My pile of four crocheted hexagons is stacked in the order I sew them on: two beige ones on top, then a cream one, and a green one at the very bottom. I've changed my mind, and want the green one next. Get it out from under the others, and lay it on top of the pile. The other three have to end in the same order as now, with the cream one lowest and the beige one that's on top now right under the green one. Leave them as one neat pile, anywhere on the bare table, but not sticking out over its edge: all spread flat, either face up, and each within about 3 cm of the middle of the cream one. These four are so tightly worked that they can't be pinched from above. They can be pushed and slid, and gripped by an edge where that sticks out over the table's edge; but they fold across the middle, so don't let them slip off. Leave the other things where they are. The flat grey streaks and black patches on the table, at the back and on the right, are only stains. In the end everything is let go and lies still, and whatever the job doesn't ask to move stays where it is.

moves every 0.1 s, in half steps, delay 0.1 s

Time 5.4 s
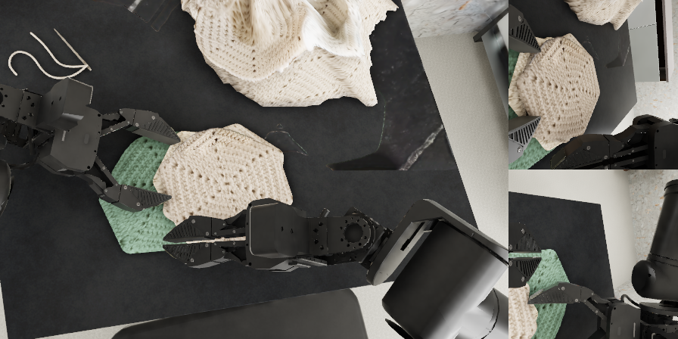C572 R501674272423564499499500600005e623642233 L503681298587548492490500400079e445629225

R451536506
R469532502
R488522498 L520500505500504500500
R496510497e504498517 L541500510500506500500e509498523
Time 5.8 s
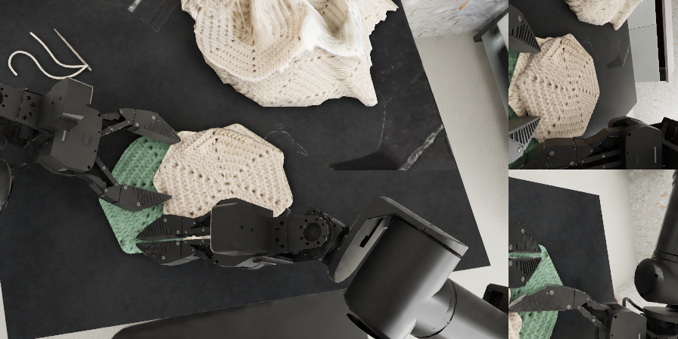C572 R492680273422563499499499600005e617643234 L504681299587548491490500401079e446629227

R502510498e508498519 L569498511500510500500e520500533
R506510501 L583500511500514502500
R508510501 L593500510500514500500
R508510501 L591504510500510500500
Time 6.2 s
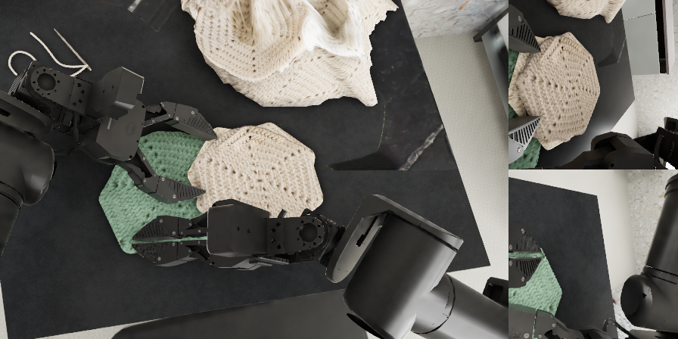C572 R492680272422563499498499600005e617643236 L518681301586549485483500401079e451630232

R506510501 L586508507
R506508501 L584504503
R510494499e510496517 L567502497
R516482498e513496520 L555500495
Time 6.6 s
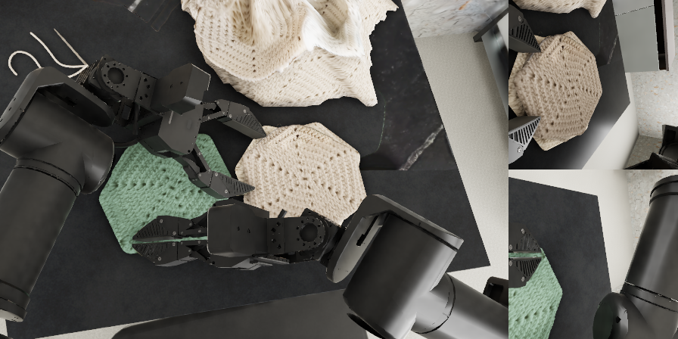C572 R492680272422563499499500600005e618643236 L535682303586549483481500402079e458632237

R547474498 L514488498
R571468497501498506500 L482476498
R587468499501496510500 L432462497494492497489
R591470500501496510500 L402450495492484497489
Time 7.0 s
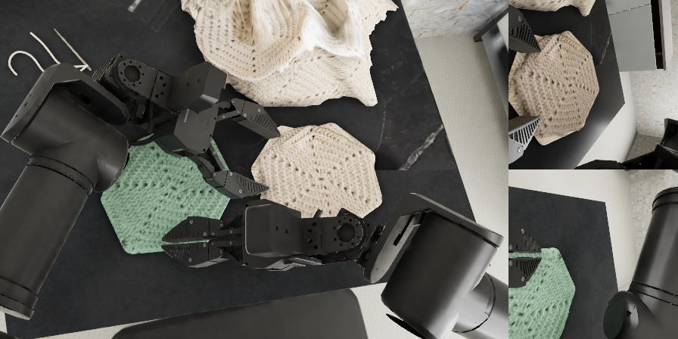C572 R506676272422563498497500600005e631639236 L535677303587547484482499402076e455631235

R582472507501498508505 L391458487488482496483
R573474510501498508505 L402464481487482494488
R543486528501494510520 L413480472478476487490
R518498543501492510518 L422492465470474482495
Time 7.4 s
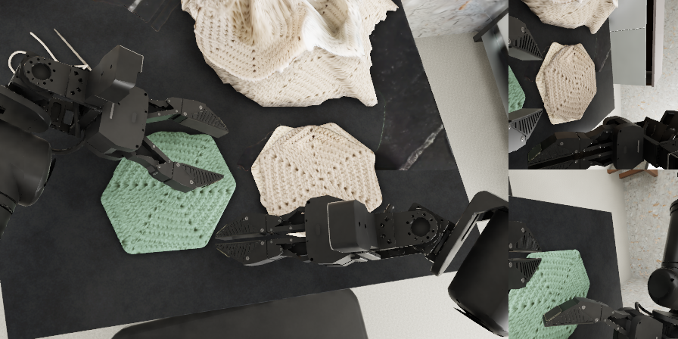C572 R520673273419559496495500600010e645633232 L516669301590542491495491401061e445628226

R500508561501492508530 L427506458466472479495
R489508567501492508522 L429504458466472479500
R482506572503494510532 L427508458466472481495
R481506570502492512523 L429506458468472482500
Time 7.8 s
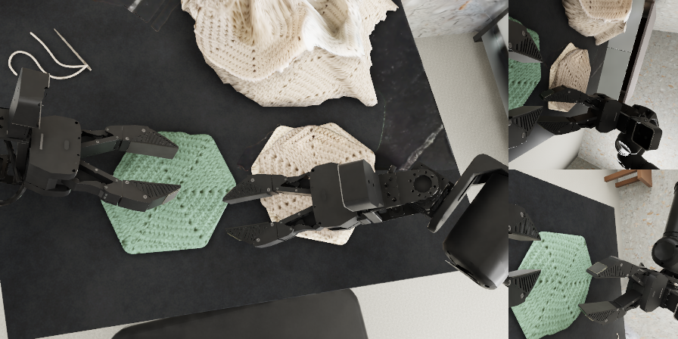C572 R521677284417555490489501599041e644633238 L501668294596526502511467406055e438626213

R481508568500492512532 L429508458466470479495
R481506568500492512523 L429508456466472479500
R485498540501496508515 L455508472479484489500
R488492515501498504506 L483508488494496499500
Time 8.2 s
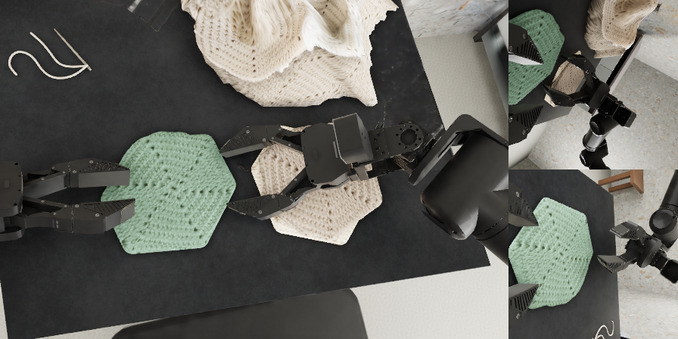C572 R519681298414550486484500599077e638635246 L487669286598514517522445420050e434622202

R488488498
R490486497
R490486497
R490486497
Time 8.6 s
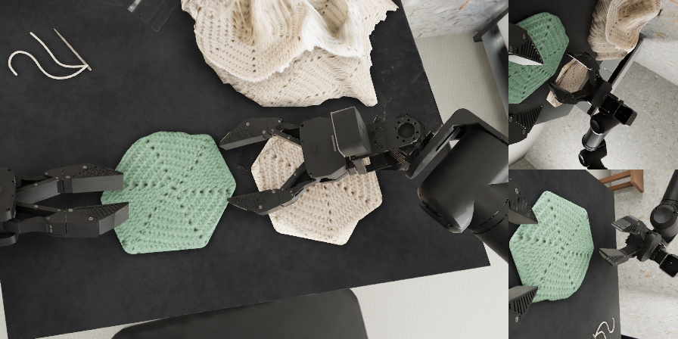C572 R518680298414549486484500599077e637635247 L487669286597514517522445420050e434622201

R494490497
R496494497
R498496500
hold
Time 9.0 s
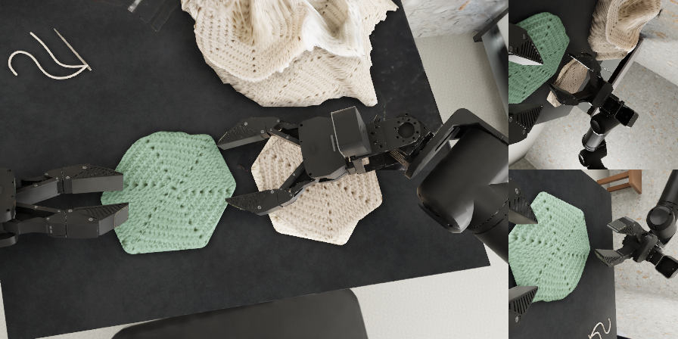C572 R517679297414548485483500599077e637635247 L487669286597514517522445420050e433620199

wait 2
R506512501 L465500477485488490500
R512524502 L427500454472476482500
R498524498 L409510439464470481493
R479514493 L411506440466470479493
R443504486 L413508438466472479492
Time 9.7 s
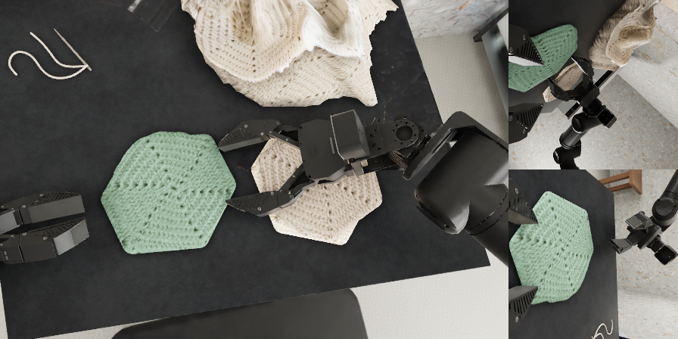C572 R516682297413548485483500599077e634636247 L471668276594505534526426438045e430614191

R422504481 L411508438464472479495
R408500476 L411508440464472479494
R408500478 L411508440464472479495e495470463
R408500478 L413508440466472479494e499472466
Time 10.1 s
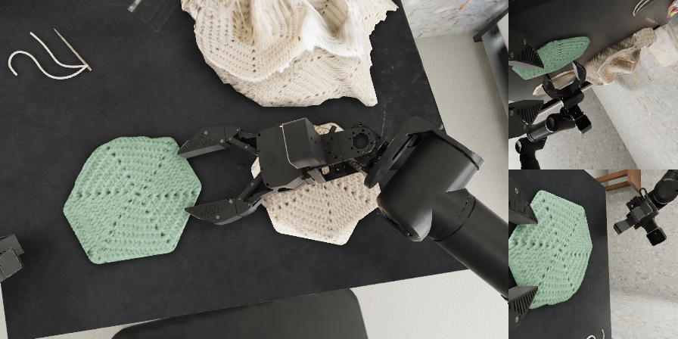C572 R501682293414548485483500599077e626639248 L455668266587501550524411460040e428607183

R410502478 L411506442466470479495
R410502478 L430526452466472479495
R410504478500498498500 L446540463466472479500
R410502476 L473562478468472480500
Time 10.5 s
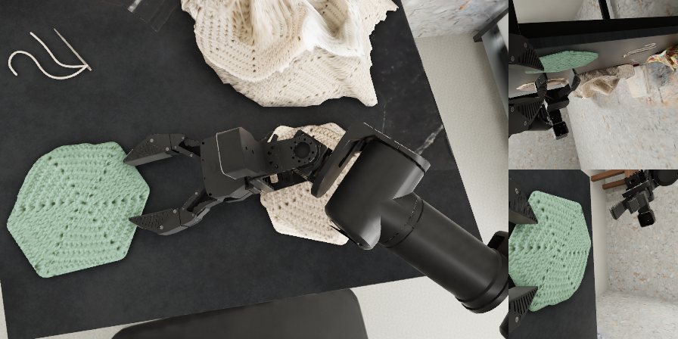C572 R483682289414548485483500599077e612641250 L438671256574502567514402487034e428604179

R410502478e435490530 L489580488468474482500
R434502483e457488535 L516554516482484487500
R459504490 L531522538497496496500
R482506498 L536502545
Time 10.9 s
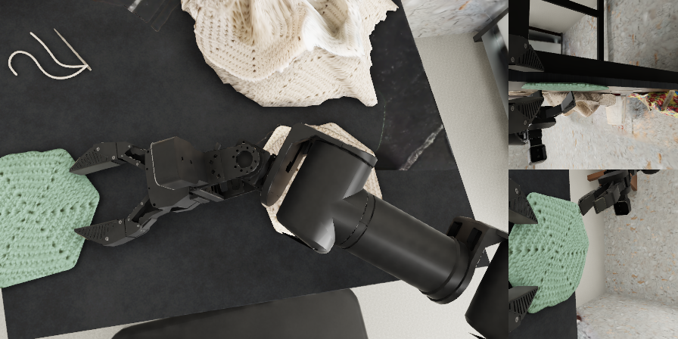C572 R467681285414548485482500598077e601640254 L438683256564508576505400506033e431609178

R496506497 L533500539
R504506503e510494519 L519498521
R504506503e510494519 L507498509
R505508505 L503500504
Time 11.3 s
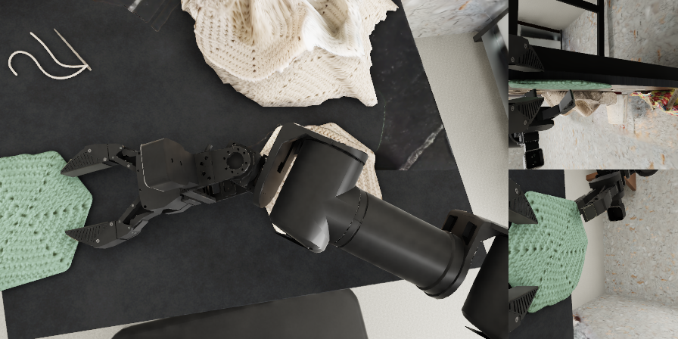C572 R466681285414548484482500598077e600640256 L442683261565506576505400505033e432610178

R502506502 L504500503
hold
hold
hold
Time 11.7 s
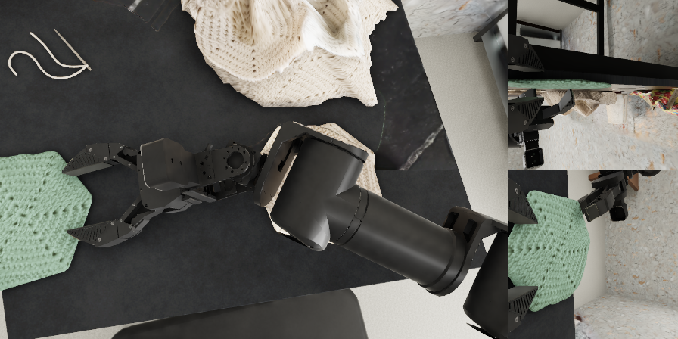C572 R466682285414548485482500598077e600639257 L443683262565506576504400505033e432611178

hold
hold
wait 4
R494500497 L503500492500500500493
R486500496 L508500483500500500493
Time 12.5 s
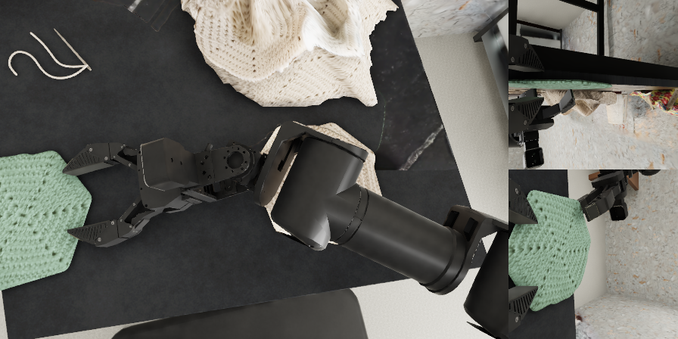C572 R466682285414549485482500598077e600639257 L443683262565506576504400505032e432611178

R489498494 L506502485500500500469
R494496497e500496512 L501502492500500500472
Re502496512 L498500498500500500482
hold
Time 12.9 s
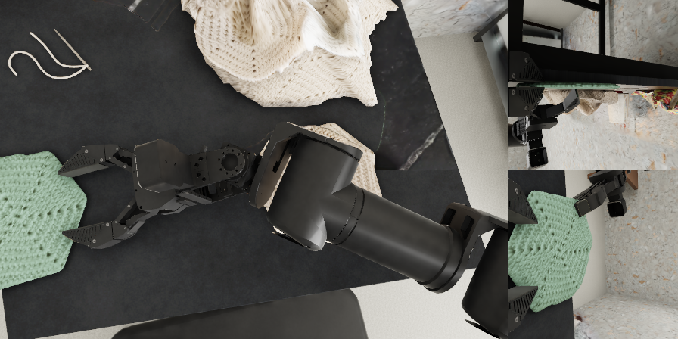C572 R464682284414549485483500598077e599639258 L444683260565506576504400504005e432610177

hold
hold
R508490501
R518482504
R550462507
